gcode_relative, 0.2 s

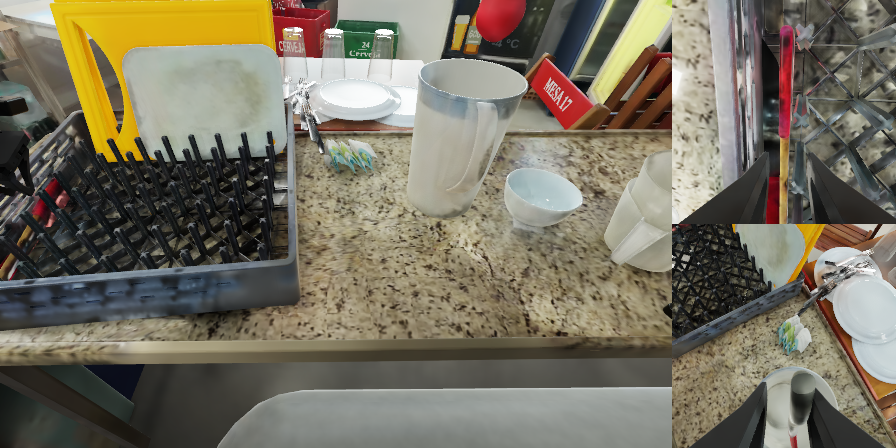R 563 -112 475, 37 58 -72, 89 -44 10, 24. L 480 559 110, 19 11 -98, 11 -99 -9, 24. Base. Camera 63 60 447, 71 -1 -71, -1 -100 1

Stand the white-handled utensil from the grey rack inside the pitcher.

T1 G91 G1 X3.9 Y-0.9 Z-26.6 A0.3 B1.5 C0.0 S0.0
T2 G91 G1 X-3.4 Y2.2 Z-7.1 A0.1 B0.6 C0.3 S24.1
